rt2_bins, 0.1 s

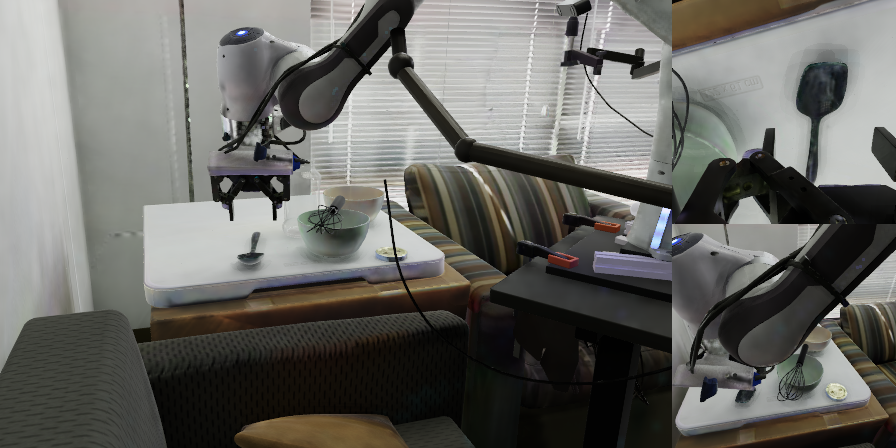R 645 335 100, 21 -23 -95, 74 67 0, 76. Camera -153 1066 405, 61 -74 -28, -77 -63 1

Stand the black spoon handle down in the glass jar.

0 129 129 126 129 128 128 35
